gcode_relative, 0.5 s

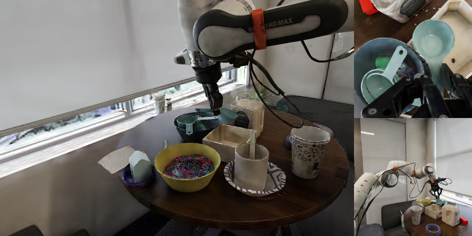R 710 79 142, 5 -30 -95, -82 54 -21, 22. Camera 292 618 401, 69 -62 -38, -69 -72 -7

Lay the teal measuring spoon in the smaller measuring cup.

G91 G1 X38.6 Y10.7 Z1.5 A-1.8 B4.0 C36.5 S0.0
